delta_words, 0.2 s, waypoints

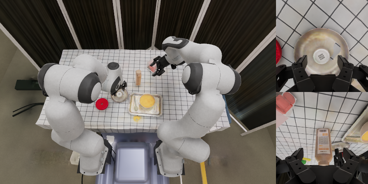R 117 957 701, -67 74 -9, 13 0 -99, 85. L -132 1061 569, 1 100 0, 81 -1 59, 65. Camera 1107, 1 88 47, 100 -1 0

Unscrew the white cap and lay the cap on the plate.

R right 0 tipaway 0 open 1 L left 2 up 88 near 4 tipaway 0 open 20
